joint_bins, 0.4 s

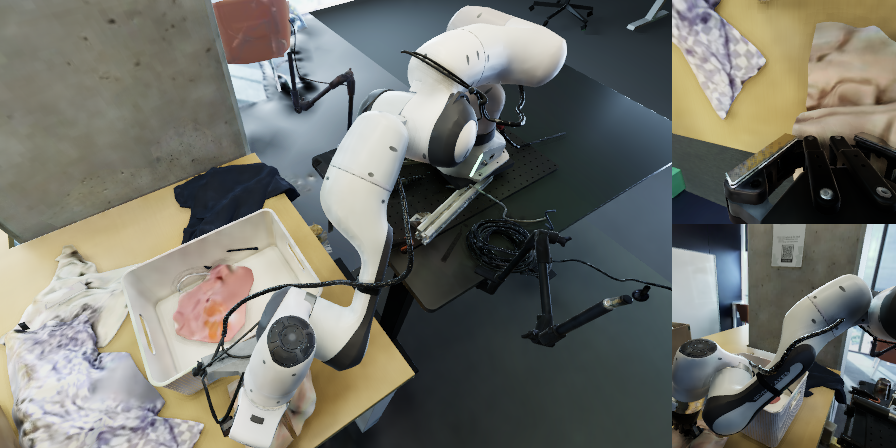R joints 17 80 13 -51 -37 149 -49, 779 332 69, 39 2 -92, -92 -7 -39, 9. Camera 669 495 868, -28 -53 -80, -88 47 0

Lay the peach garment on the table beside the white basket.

128 129 128 130 128 127 127 117
